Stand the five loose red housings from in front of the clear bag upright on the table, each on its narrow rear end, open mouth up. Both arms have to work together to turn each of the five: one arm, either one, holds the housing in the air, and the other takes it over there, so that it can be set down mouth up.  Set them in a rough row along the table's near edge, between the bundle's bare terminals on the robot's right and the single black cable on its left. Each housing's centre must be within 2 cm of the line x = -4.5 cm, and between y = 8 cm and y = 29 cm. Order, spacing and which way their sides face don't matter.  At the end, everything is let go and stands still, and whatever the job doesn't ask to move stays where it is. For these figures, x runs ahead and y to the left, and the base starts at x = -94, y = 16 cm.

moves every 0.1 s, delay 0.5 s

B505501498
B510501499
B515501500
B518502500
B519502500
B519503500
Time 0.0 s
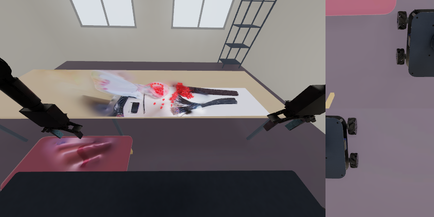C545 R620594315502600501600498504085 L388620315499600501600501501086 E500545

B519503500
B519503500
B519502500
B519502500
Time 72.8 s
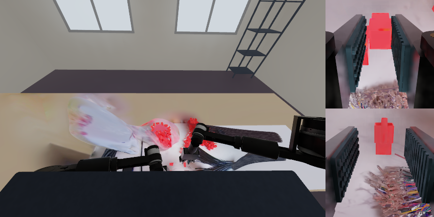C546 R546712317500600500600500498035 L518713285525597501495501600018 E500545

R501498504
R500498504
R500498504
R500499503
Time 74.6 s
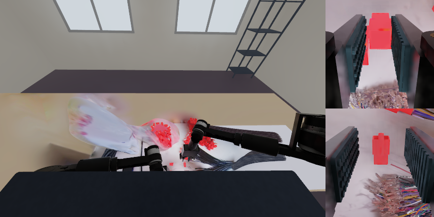C546 R547710320500600500600500497035 L518713285525597501495501600018 E500545

R500502499
hold
hold
hold
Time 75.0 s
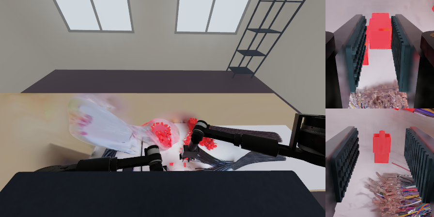C546 R547711320500600500600500497035 L518713285525597501495501600018 E500545

hold
R500504496500500500496 L500501497
R499508492 L500503493
R499510490 L500504491501500499500
R499510490 L500505491
R499510490 L500506492
R499510490 L500507494
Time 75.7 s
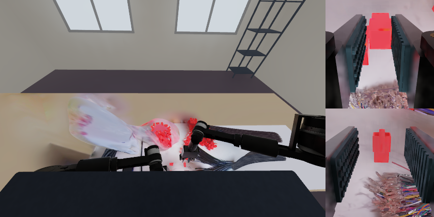C546 R547712319500600500600500497035 L517713285525597501495500600018 E500545

R500509491 L500506497
R500508492 L500505499
R499506493 L501504500
R499505495 L501503500
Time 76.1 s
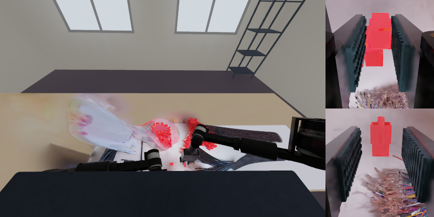C546 R547716315501600500600499497031 L518715281526597502496500600018 E500545

R500503497500500500495 L500502500500500500520
R500502498500501500495 L500501500500500500520
R500501499500501500494 L500500500500500500516
R500501499500500500494
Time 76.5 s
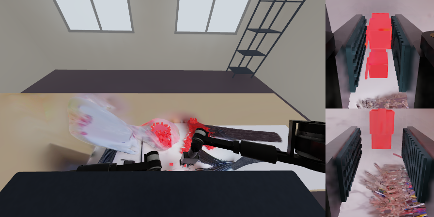C546 R547719313501600500600500497031 L518717280526597502495500600018 E500545

R499500499500500500495
R500500500500500500494
R500500500500500500494
R500500500500500500495
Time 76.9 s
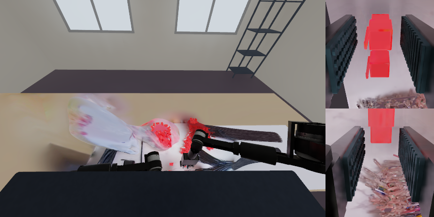C546 R547720311501600500600499497026 L518717280526597501495500600034 E500545

R500494500500500500494 L499494500
R500489500500500500495 L499488500
R500492500500500500495 L500492501
R500493500500497502495 L500491501
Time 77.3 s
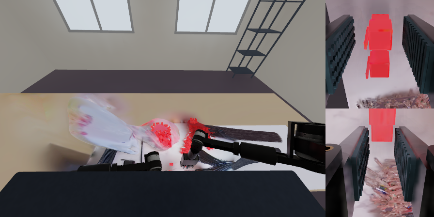C546 R547720311501600500600499496017 L518717280526597501495500600036 E500545

R499490500500494503507 L499488500
R500493500500496502500 L499491500
R498495499500492504500 L499494502500500497500
R495495497501486507500 L499492503500500494500
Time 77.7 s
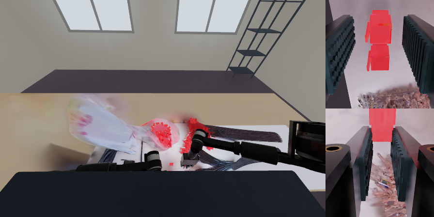C546 R546718311500600500600500497014 L518714280526596502496499600036 E500545

R494496496501485508500 L496493505500500493500
R494497496501486508500 L495494506500500492500
R493498496502486508500 L495496507500500492500
R493499495503485508500 L494497508500500493500
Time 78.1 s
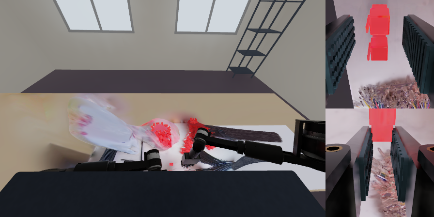C546 R545715310496600500600505507014 L518711280528596502496500600036 E500545

R493499494503485508500 L494498508500500493500
R493500495503486508500 L494499508500500492500
R492500495504486508500 L494499508500500492500
R492500495504486508500 L494499508500500493500
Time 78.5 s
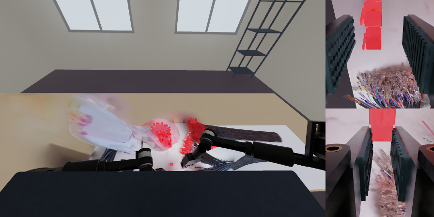C546 R542713309483599500594516530014 L517708282539592502496500600036 E500545

R493500495505486508500 L494500508500500493500
R493500495505486508500 L495500508499500492500
R493501494505486508500 L495500508499500492500
R492500494506487508500 L494500508500499493500
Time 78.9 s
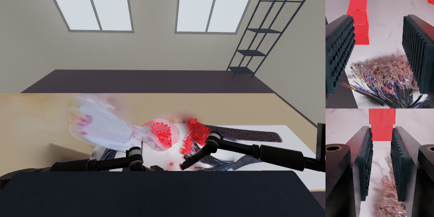C546 R538713307471596500582524552014 L515707286549587502497500600036 E500545

R492500495506487508500 L494500508500499493500
R492500495506487508500 L494500508499500493500
R492500495507488508500 L494500508499499493500
R493500495507488508500 L495499508499499492500
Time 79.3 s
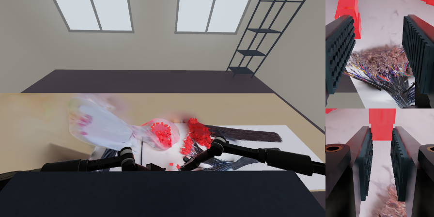C546 R535712305461592499566528569014 L514706289558582501498500600036 E500545

R496500496504494505500 L497500505499499495500
R497499497504495504500 L497500505499498496500
R496499497506491505500 L497498505500500495500
R496499497504493505500 L496499505499499496500
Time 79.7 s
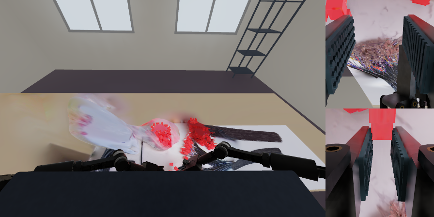C546 R531712303450587499546527584014 L512706292566575501499500600036 E500545

R496498497504494505500 L498499504499499496500
R496498498505494504500 L499498504499500496500
R497498498504495504500 L499498504499500496500
R497498498504495504500 L499498504500500496500
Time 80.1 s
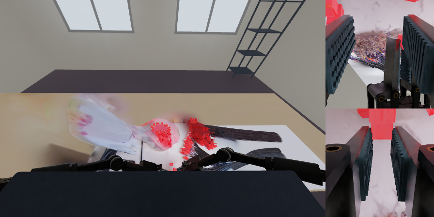C546 R528712301442582499530522593014 L510705295573568501499499600036 E500545

R496496497506493505500 L500495503499499495500
R495494497509490507500 L501493504499499493500
R495493497510490508500 L502492504499499492500
R495493496510490508500 L502492503498499493500
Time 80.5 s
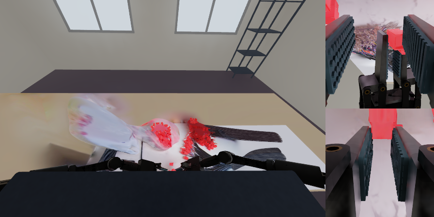C546 R526710300437577499519517597014 L510704297577564501499499600036 E500545

R497496497505495505500 L501495501499500496500
R500499500 L501499500
hold
hold
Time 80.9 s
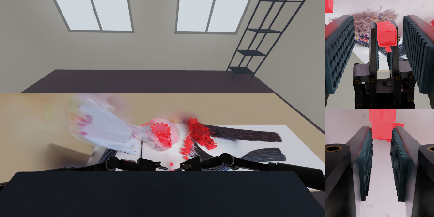C546 R525708299431572499505506600014 L510702298582557501499499600036 E500545

hold
hold
L504502500
L509504499500500498500
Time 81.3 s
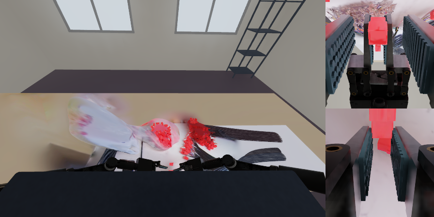C546 R524707298427568499499500600014 L510700299585553501499500600036 E500545

L512504498
L512504499
L511503499499500499495
L508502499500500499495
L506501500
L506501500
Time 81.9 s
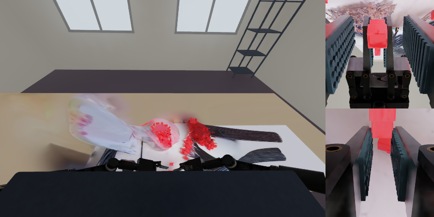C546 R524707298427568499499500600014 L513702298585552501499499600036 E500545

L504501500500500500494
L503501500500500500495
L502500500499500500494
L501500499499500500494
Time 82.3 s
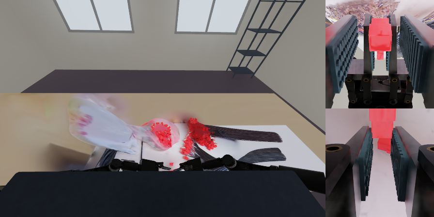C546 R524707298427568499499500600014 L516703298586551501499500600030 E500545

L500500500500500500495
L500500500500500500494
L500500500500500500494
L500500500500500500495
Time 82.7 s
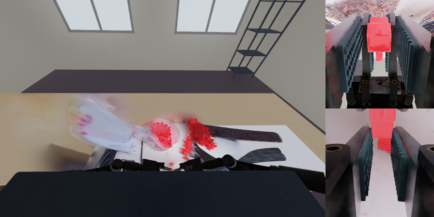C546 R524707298427568499499500600014 L518703298586551501499500600024 E500545

R500500500500500500523 L500500500500500500494
R500500499500500500523 L500500500500500500495
R500500500500500500519 L500500500500500500495
R500500500500500500505 L500500500500500500507
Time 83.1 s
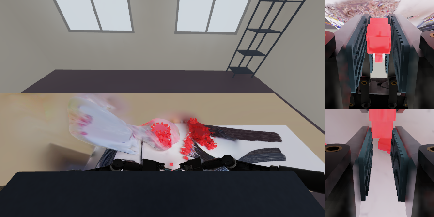C546 R524707298426568499499500600014 L518703298586551501499501600017 E500545

R504502501500500499500 L496498498500500502500
R509505503500500497500 L492496497500500503500
R503503507500500494500 L491500496501500505500
R496501511500500492500 L493504494500500508500
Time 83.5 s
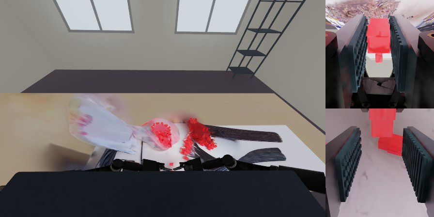C546 R524707298427568499499500600033 L518703298586551501499501600017 E500545

R495499508501499495500 L496503496501501505500
R494499507501499495500 L497502497502501505500
R492499509500500493500 L496504494500499507500
R493498507501498495500 L498503497502501504500
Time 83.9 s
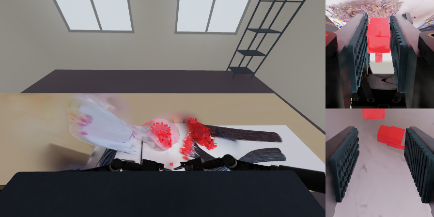C546 R527709300430572499500501600035 L516703296584555500498502600017 E500545

R494499507501499495500 L498503497501501504500
R493500510500500493500 L497504496500500507500
R494499507501499495500 L498502497502501505500
R494498507501499495500 L499502497501501505500
